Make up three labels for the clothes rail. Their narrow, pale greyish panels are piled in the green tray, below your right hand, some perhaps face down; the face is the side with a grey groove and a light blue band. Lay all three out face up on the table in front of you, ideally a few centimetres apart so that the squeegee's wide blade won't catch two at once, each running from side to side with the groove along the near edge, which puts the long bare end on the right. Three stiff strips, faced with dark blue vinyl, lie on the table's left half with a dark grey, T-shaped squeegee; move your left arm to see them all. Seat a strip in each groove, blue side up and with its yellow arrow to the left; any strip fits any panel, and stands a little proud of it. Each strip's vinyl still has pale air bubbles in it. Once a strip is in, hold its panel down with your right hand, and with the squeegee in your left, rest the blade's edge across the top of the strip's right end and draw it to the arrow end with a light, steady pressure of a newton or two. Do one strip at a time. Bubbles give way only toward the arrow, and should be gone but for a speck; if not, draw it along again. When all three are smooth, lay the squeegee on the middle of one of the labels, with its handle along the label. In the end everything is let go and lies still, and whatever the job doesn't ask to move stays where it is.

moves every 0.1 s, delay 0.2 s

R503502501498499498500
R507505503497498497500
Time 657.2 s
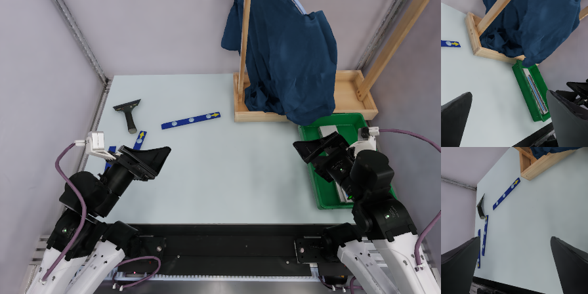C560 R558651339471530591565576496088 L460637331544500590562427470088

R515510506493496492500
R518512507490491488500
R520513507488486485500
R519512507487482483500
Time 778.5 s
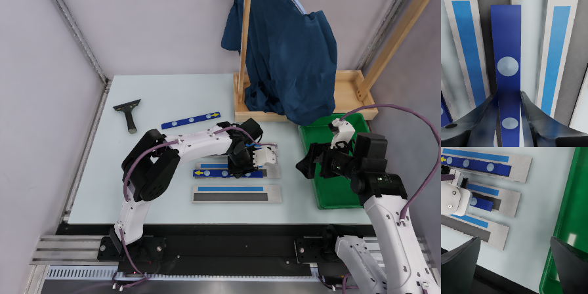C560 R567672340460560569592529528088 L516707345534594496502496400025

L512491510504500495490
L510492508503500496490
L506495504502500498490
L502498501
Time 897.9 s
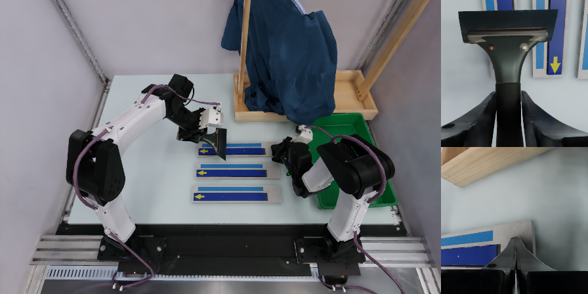C560 R550707377482534592588547499000 L485682367554584505498507400028

R501507496497499499500 L553507525504495499490
R501507496497499499500 L554508524503495499490
R501507496497499499500 L554509524503495499490
R501507496497499499500 L553509523503495499490
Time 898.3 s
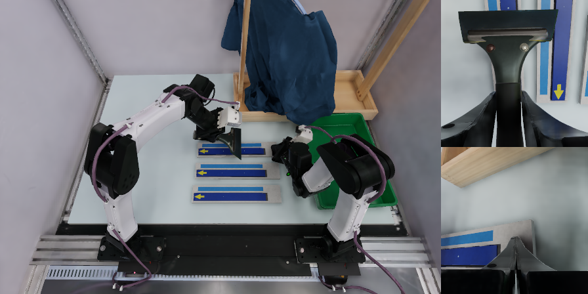C560 R550707377482534592588547499000 L497684369554584504498506400028

R501507496497499499500 L551513521503495499490
R501507496497499499500 L547514520503495499490
R501507496497499499500 L538513518504495499490
R501507496497499499500 L529517517504496498490
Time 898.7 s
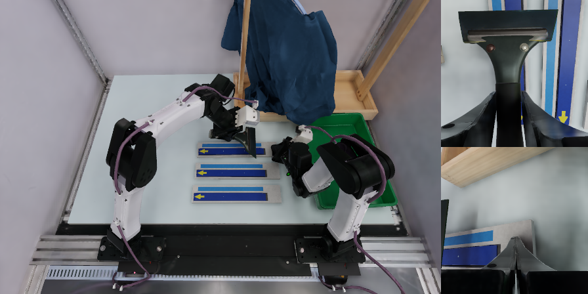C560 R550707377482534592588547499000 L511687372554584503499505400028

R501507496497499499500 L521519516505496498490
R501507496497499499500 L517517517505496498490
R501507496497499499500 L515518515505496499490
R501507496497499499500 L512522512504497500490
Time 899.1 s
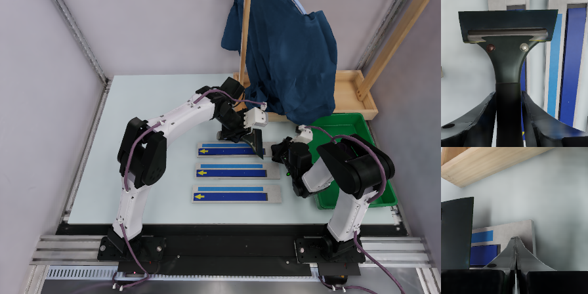C560 R550707377482534592588547499000 L516690373555584504500505400028

R501507496497499499500 L509520508503497500490
R501507496497499499500 L506517504502498501490
R501507496497499499500 L505513503502498501490
R501507496497499499500 L507509505502498500490
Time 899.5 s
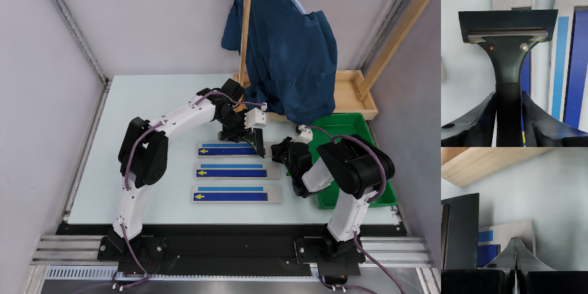C560 R550707377482534592588547499000 L516692374555584505501506400028

R501507496497499499500 L506506504502498500490
R501507496497499499500 L505504503502498500490
R501507496497499499500 L505504503502498500490
R501507496497499499500 L505503503503498500490
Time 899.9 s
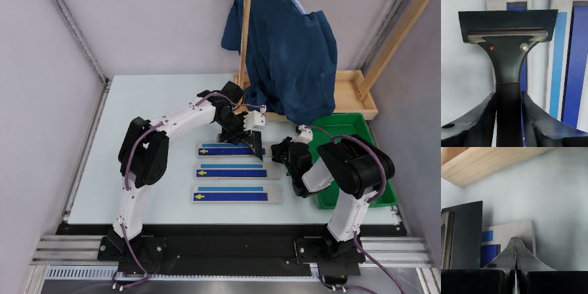C560 R550707377482534592588547499000 L515694373554584504500504400028

R501507496497499499500 L507500505503498500490
R501507496497499499500 L507499506504498499490
R501507496497499499500 L508498506504498499490
R501507496497499499500 L508498506504498499490
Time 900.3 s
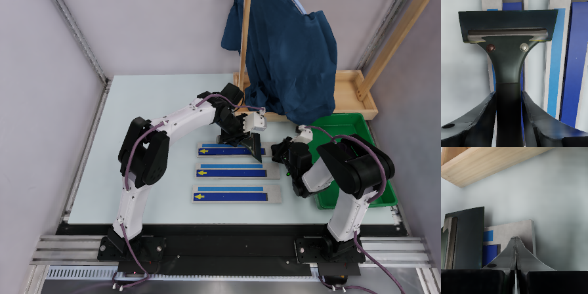C560 R550707377482534592588547499000 L515695372553585503500503400028

R501507496497499499500 L508498506504498499490
R501507496497499499500 L507498506504498499490
R501507496497499499500 L504498506503499499490
R501507496497499499500 L502499505
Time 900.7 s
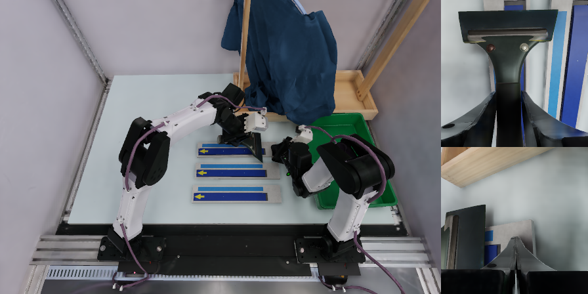C560 R550707377482534592588547499000 L516695372553585504501504400028

R501507496497499499500 L500500503
R501507496497499499500
R501507496497499499500
R501507496497499499500
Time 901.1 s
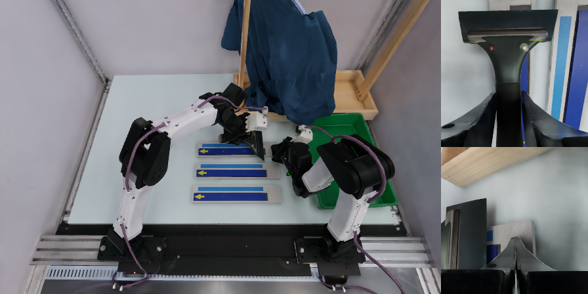C560 R550707377482534592588547499000 L517695373553584507502507400028

R501507496497499499500
R501507496497499499500 L493505496496500502490
R501507496497499499500 L487510491493500504490
R501507496497499499500 L478514487490500506490
R501507496497499499500 L471518483488501508490
R501507496497499499500 L465518484489501509490
R501507496497499499500 L462516484490501508490
R501507496497499499500 L461512485492502507490
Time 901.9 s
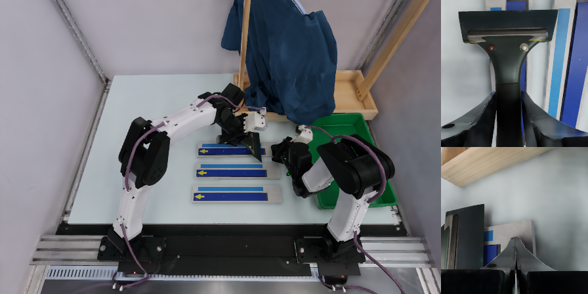C560 R550707377482534592588547499000 L513696372551586504503503400028

R501507496497499499500 L458509485493503508490
R501507496497499499500 L455506486494503509490
R501507496497499499500 L455504487494503509490
R501507496497499499500 L454504487495503509490
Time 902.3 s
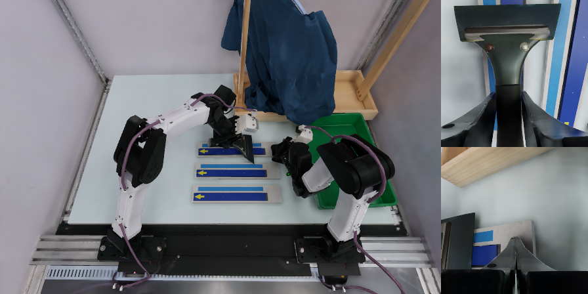C560 R550707377482534592588547499000 L506699371548588501504499400028

R501507496497499499500 L454503487495503509490
R501507496497499499500 L454503486495503509490
R501507496497499499500 L454503486495502509490
R501507496497499499500 L454503486495503509490
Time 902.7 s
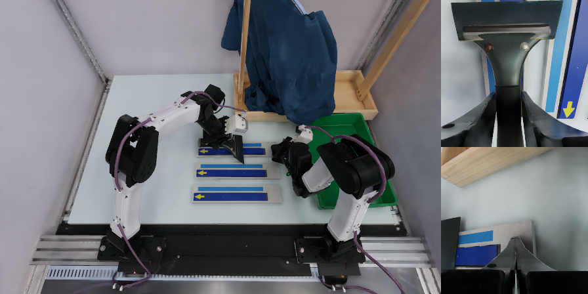C560 R550707377482534592588547499000 L496700371545589500504498400028

R501507496497499499500 L454503486495503509490
R501507496497499499500 L455502486495503510490
R501507496497499499500 L455503486495503510490
R501507496497499499500 L455503485494503510490
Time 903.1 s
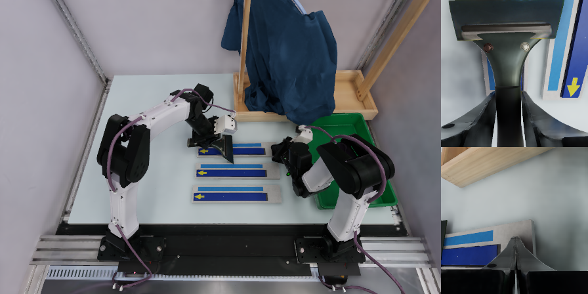C560 R550707377482534592588547499000 L486700372541591499504498400028

R501507496497499499500 L455503484494503509490
R501507496497499499500 L454503483494503509490
R501507496497499499500 L454503483494503509490
R501507496497499499500 L455503483494503510490
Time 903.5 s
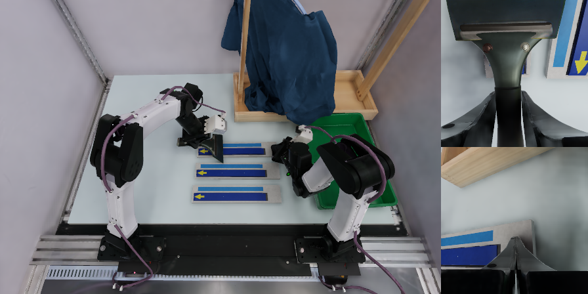C560 R550707377482534592588547499000 L475700372537593499504497400028

R501507496497499499500 L456503483493503509490
R501507496497499499500 L456503482493503509490
R501507496497499499500 L457502481493503508490
R501507496497499499500 L465502481493504507490
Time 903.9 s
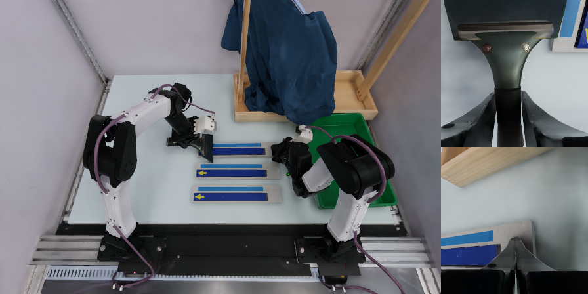C560 R550707377482534592588547499000 L467700372533594499504498400028

R501507496497499499500 L470496482495504505490
R501507496497499499500 L474490483497504504490
R501507496497499499500 L478483484499503503490
R501507496497499499500 L481476486501503501490
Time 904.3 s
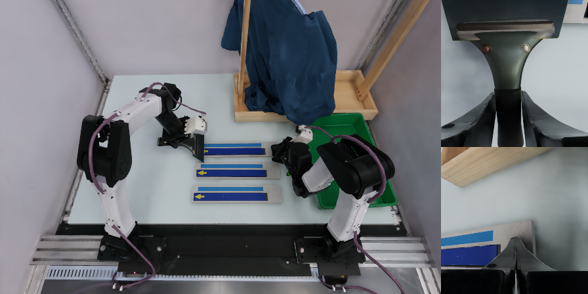C560 R550707377482534592588547499000 L458700373530595499504498400028

R501507496497499499500 L487481486
R501507496497499499500 L491489485498503501490
R501507496497499499500 L493498483495502502490
R501507496497499499500 L494503482493502502490
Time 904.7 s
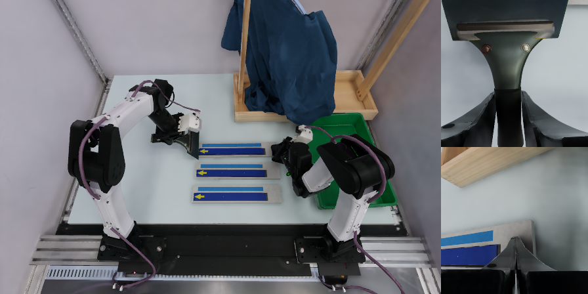C560 R550707377482534592588547499000 L455694373531595505503504400028

R501507496497499499500 L494503483493502502490
R501507496497499499500 L494503483493502502490
R501507496497499499500 L495502485494502501490
R501507496497499499500 L496502488496501501490
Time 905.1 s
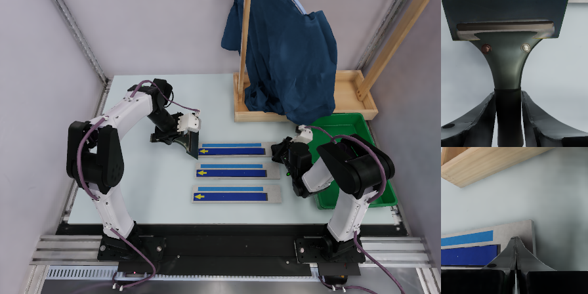C560 R550707377482534592588547499000 L454694372530595503502502400028

R501507496497499499500 L497500493
R501507496497499499500 L499499498
R501507496497499499500 L500497501
R501507496497499499500 L500497503
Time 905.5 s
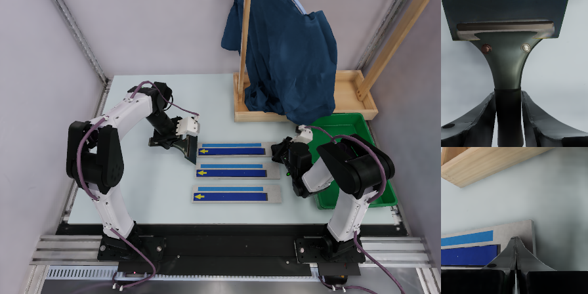C560 R550707377482534592588547499000 L453695368529596498501498400028

R501507496497499499500 L500498503
R501507496497499499500 L500499502
R501507496497499499500 L501499502
R501507496497499499500 L501499502
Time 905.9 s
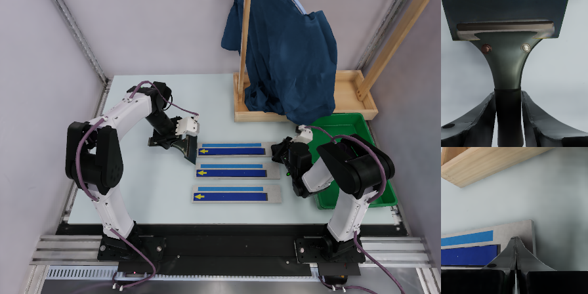C560 R550707377482534592588547499000 L453694368529596499501498400028

R501507496497499499500 L501499502
R501507496497499499500 L501499502
R501507496497499499500 L501499502
R501507496497499499500 L501499502
R501507496497499499500 L501499502
R501507496497499499500 L501499502
R501507496497499499500 L501499502
R501507496497499499500 L501499502
R501507496497499499500 L501500502
R501505496 L501496502
R501504496498499499500 L501493502502500499490
R500499498499499499500 L501484503505500498490
R500494499501499500500 L501476503508500498490
R500488500502499500500 L505472502510500497490
R499482501504499501500 L508473501510500496490
R499471502503497500500 L520485495506501495490
R499462503503495499500 L530498490501500494490
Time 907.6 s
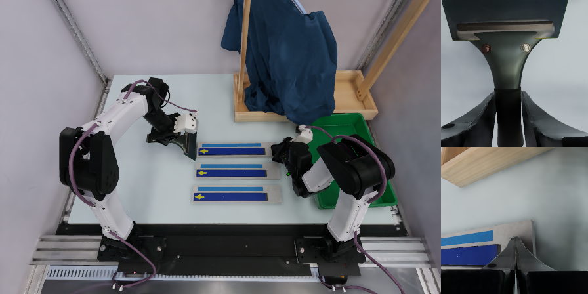C560 R550707376483536592588547499000 L453686369531595508502508400028

R502448503502492497500 L541510484497501493490
R505435508503490496500 L547517480495500492490
R505435511505491497500 L540515483495499491490
R510440503504490497500 L539513485496498491490
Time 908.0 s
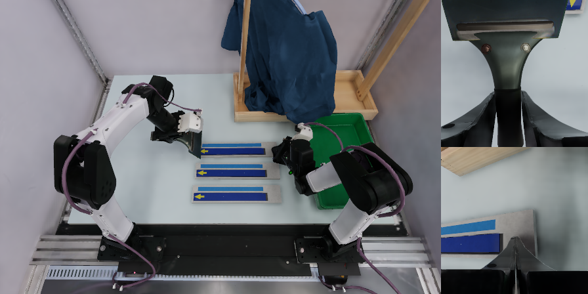C560 R550702373479543588590543501000 L461684366534594509499510401028

R513450489501489495500 L540510486497498490490
R514457486500489495500 L538509488498498491490
R514454482503489496500 L540509486497499490490
R513457478504489496500 L539509487497498490490
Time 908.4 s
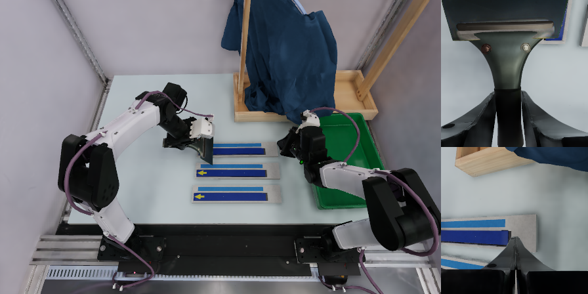C560 R553693371474548584592540505000 L470687363538592508500508400028

R514462471504489496500 L539510486497498490490
R515462468504488496500 L540511485497499491490
R515463467504488496500 L541510485497499490490
R515465466504488496500 L541509486497499490490
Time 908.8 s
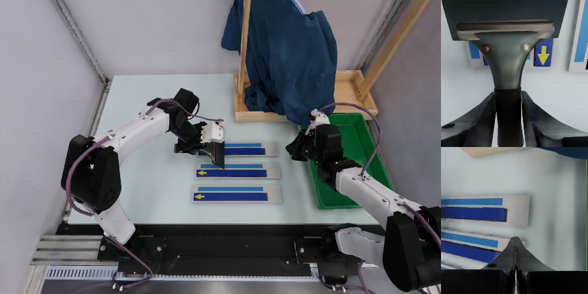C560 R558685360469555578593536511000 L481689358543590506500507400028

R515464466504488496500 L542511485497499490490
R514463466504487495500 L544512484496499490490
R512465471505488496500 L541513485496499491490
R509469477506489496500 L544515485495499490490
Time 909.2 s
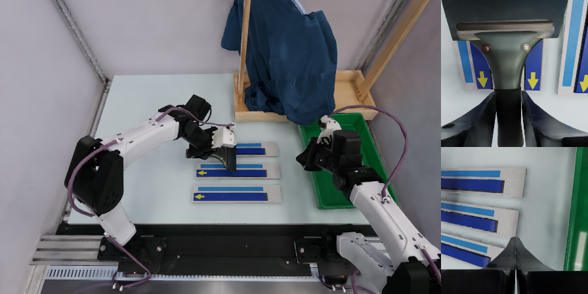C560 R564682349466561572593533516000 L490690355547588506500507400028

R506474482506490497500 L544519485495499490490
R503476491508492498500 L537520487495499492490
R501476501510494499500 L532528488494500493490
R500476508512495500500 L526531491495500495490
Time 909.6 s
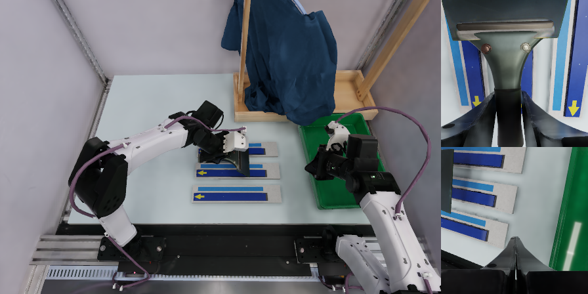C560 R567678339463566565593531521000 L500691351553584506500507400028

R500475513514497500500 L520530494495499495490
R501473516515498500500 L516530494496500497490
R501473517515498500500 L512528495496500497490
R501474517515499500500 L510527496497500497490
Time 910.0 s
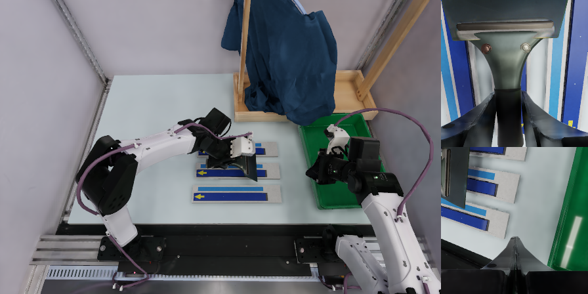C560 R567679336461568562592532523000 L506695349556583505501505400028

R501480515512499500500 L509527496497501498490
R501487512509500500500 L508526495496501499490
R501493508505500500500 L507525495496501499490
R501496505 L506525495495501500490
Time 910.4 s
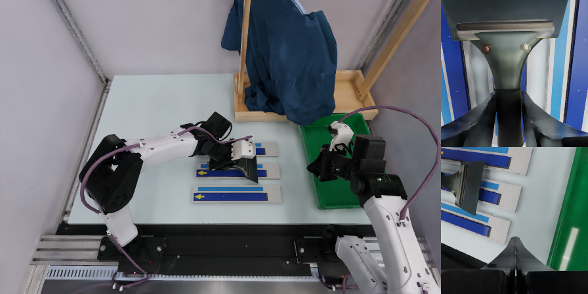C560 R567674338460562567592530527000 L506699349556583505502505400028

R500499503 L506522494496501499490
L506521494496501500490
L506520494496501499490
R501502499 L506518494496501499490
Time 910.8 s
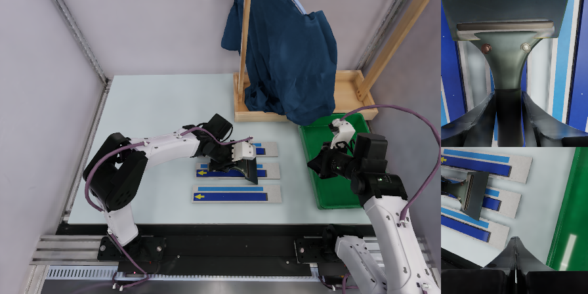C560 R567672340460559570591529529000 L506702349555583504502504400028

R501502499 L505518494496501499490
R501502499 L505517494496501499490
R500502499 L505516494496501499490
R500502498 L505516494496501499490
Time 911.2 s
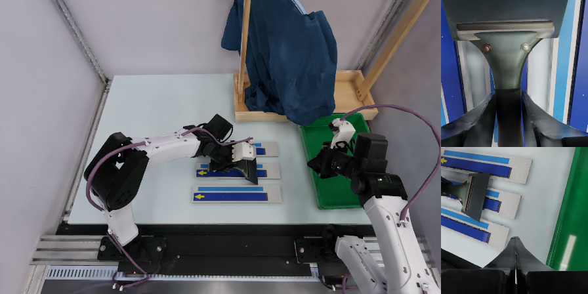C560 R567672340460559570591528529000 L507702349555583504502504400028

R500502498 L505517494496501499490
R501501499 L504515494496501499490
R501502499 L503510494
R500502499 L503502497
L502502497
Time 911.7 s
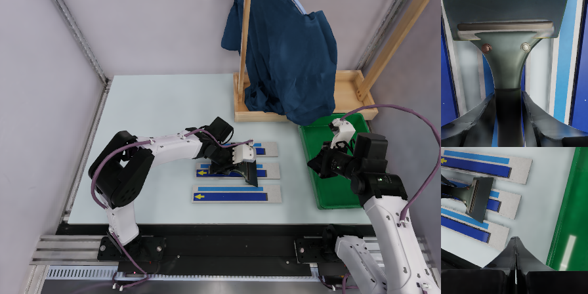C560 R567672340460559570591528529000 L507706349556583502501501400028

L501502497
L500502497
L500502498
L499502498
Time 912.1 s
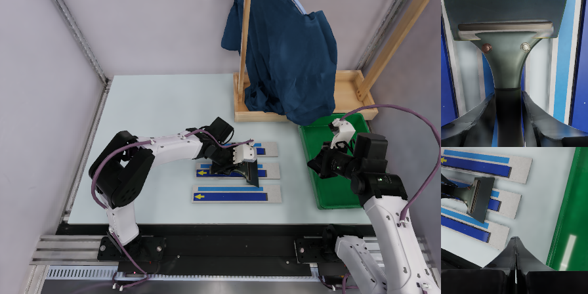C560 R567672340460559570591529529000 L508706348557582501501501400028

L499502498
L499502498
L499502498
L499502498
L499502498
L499502498
L499502498
L499502498
L498502499
L498502499
L498502499
L499500499500500501540
L499499499500500500540
L499499499500500500540
L498495503502499500516
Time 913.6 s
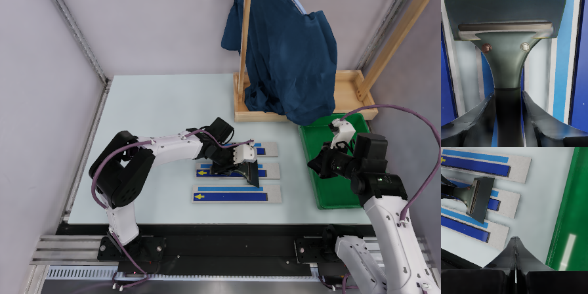C560 R567672340460559570592528528000 L508707347557582500500499400063

R500500500500500500540 L499490507503499500511
R500500500500500500540 L499489508504499499507
R500500500500500500540 L500485509505499498500
R500500500500500500540 L501481509505499497500
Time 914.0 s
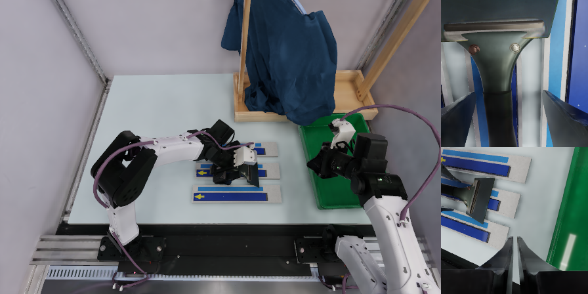C560 R567672340460559570592528528038 L508708346557582498500498400078

R500500500500500500540 L501474509506499496500
R500500500500500500535 L502468510507499495500
R500500500500500500512 L502458510506499496500
R500500500500500500506 L501449509505499498500
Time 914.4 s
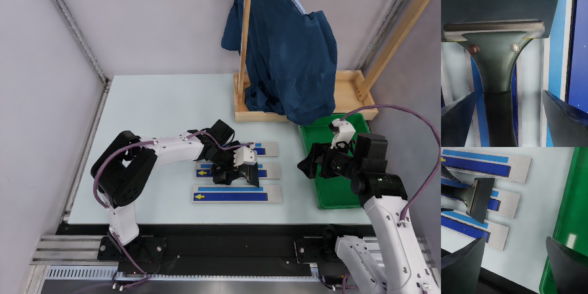C560 R567672340460559570592528528080 L508708346557582498500498400078

L498439508504499500500
L497432509503499501500
L484433506503497500500
L471438504502496500500
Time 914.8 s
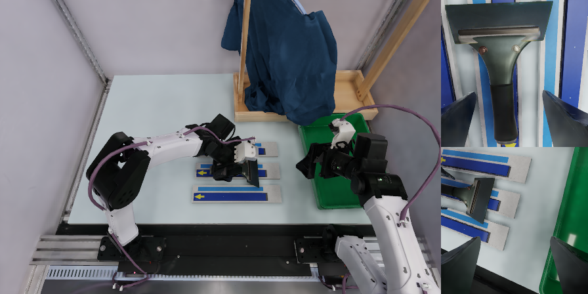C560 R567672340460559570592528528087 L509698347557582498500498400078

L469453501502496500500
L463458504503495498500
L461461506504495496500
L458462505505495495500
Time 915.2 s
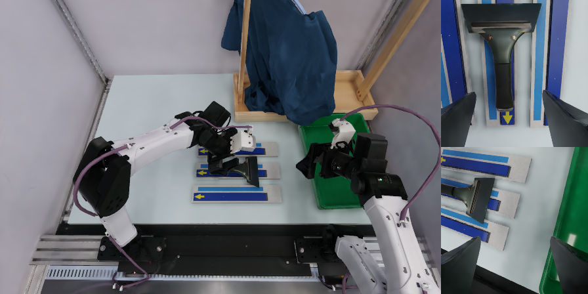C560 R567672340460559570592528528087 L504687346557582498503496400078

L457466503505496496500
L462472500504498497500
L469478499503499498500
L473482499503500499500
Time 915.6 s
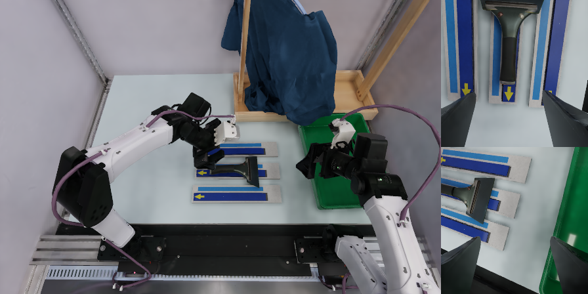C560 R567672340460559570592528528087 L494679348560580503510497401078

L476484498503500499500
L480484499504500499500
L482484499504500498500
L484484499505500499500
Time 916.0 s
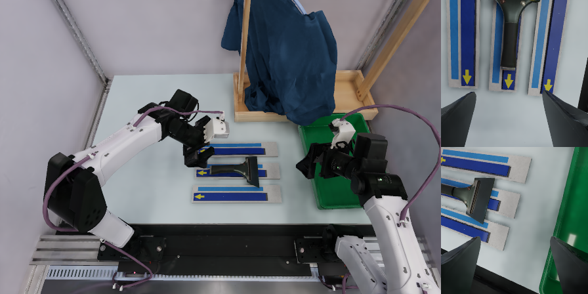C560 R567672340460559570592528528087 L487676348561579503512495401078

L484484500505500499500
L484484500505500499500
L484485500505500499500
L487486500504500499500
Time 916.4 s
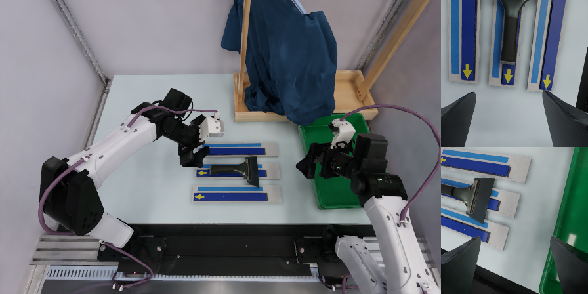C560 R567672340460559570592528528087 L485675347562579504513495401078

L490488500504501499500
L492489500504501500500
L492489500505501500500
L492489501505500500500
